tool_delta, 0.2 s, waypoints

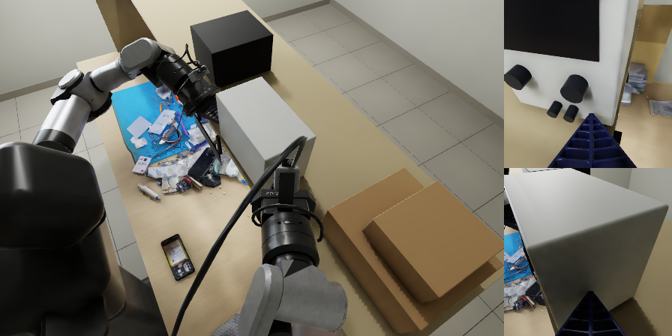R 69 524 329, 0 31 95, 100 -1 0, 0. L -73 587 542, 71 31 -63, -66 0 -75, 0. Camera 1060, 1 83 55, 100 -1 0

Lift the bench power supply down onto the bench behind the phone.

R502495504502501500500 L502514504497501500500
